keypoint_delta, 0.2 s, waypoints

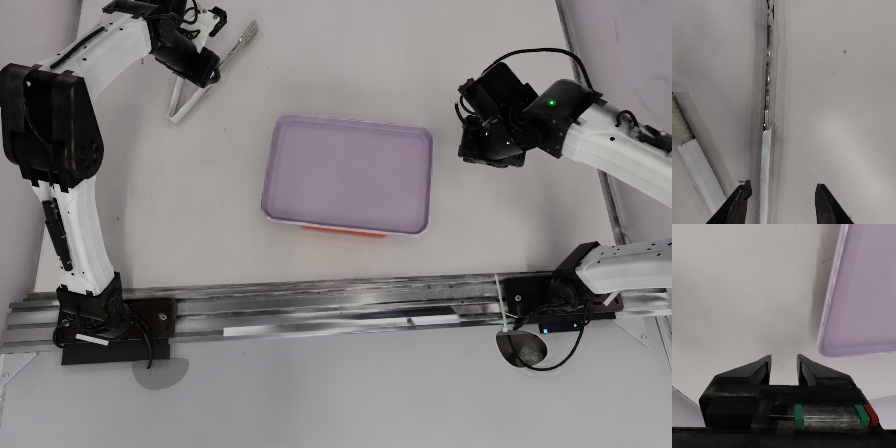R 239 746 403, -8 94 34, -99 -12 11, 24. L -260 817 617, 18 93 32, 85 2 -53, 39. Camera 890, 0 94 34, 100 0 0

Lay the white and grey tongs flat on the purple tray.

R500500500504501499496499501 L493505511505501489500503498
